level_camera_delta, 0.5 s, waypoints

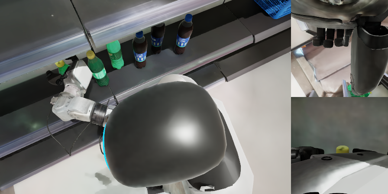R -322 552 361, -79 10 61, 61 0 79, 67, tips -47 60 198, -47 144 205, -40 77 130, -64 82 125, -80 90 121. L -169 628 -193, -91 15 39, -42 -24 -88, 104, tips 6 43 197, 11 170 209, 21 89 128, 40 92 130, 61 100 128. Camera 785, 0 92 39, 100 0 0

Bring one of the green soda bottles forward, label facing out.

R498502509501501499443t503521495i502480495
